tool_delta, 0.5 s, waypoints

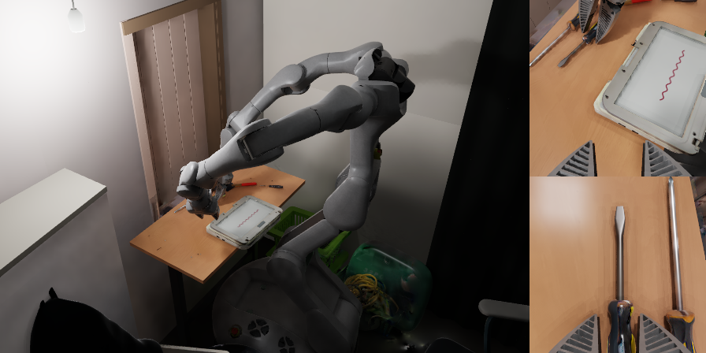R -225 1283 1708, -29 95 3, -72 -24 65, 33. L -200 1122 1390, 6 84 54, 99 0 -12, 42. Camera 1308, 0 56 83, 100 0 0

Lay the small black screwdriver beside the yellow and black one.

R502504484500500500502 L500500500500500500501
